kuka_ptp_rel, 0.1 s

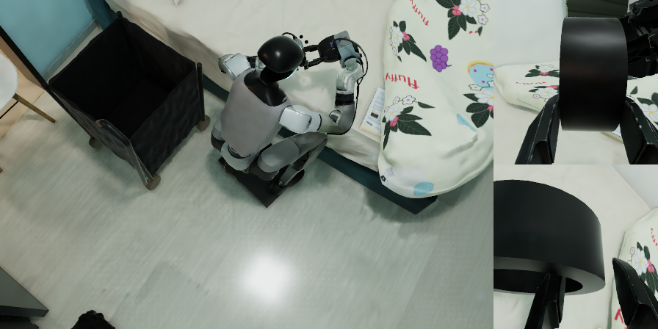R joints -71 -41 12 -17 10 58 45, 382 -40 738, 65 64 -41, 76 -51 40, 39. L joints -35 39 -37 -21 -29 -11 20, 314 12 713, 80 -54 24, -55 -83 -3, 45. Camera -557 -491 2068, 25 26 -93, 72 -70 -1

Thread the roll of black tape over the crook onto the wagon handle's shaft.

R: PTP_REL {A1 0.69, A2 -2.12, A3 -3.18, A4 -3.78, A5 1.75, A6 3.14, A7 1.56}
R: GRIP(46.8)
L: GRIP(0.0)
